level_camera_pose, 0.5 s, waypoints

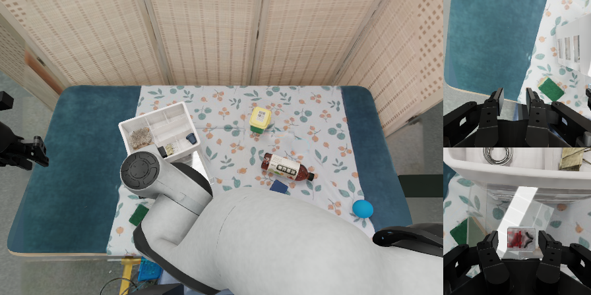R -180 706 206, -10 98 19, 90 1 43, 55. L -454 516 212, 0 100 0, 97 0 23, 32. Camera 872, -1 90 43, 100 1 0
R455676302490598519590501543055 L387629303500600500597500523032

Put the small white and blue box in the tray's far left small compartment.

R456677302491597520590499544055
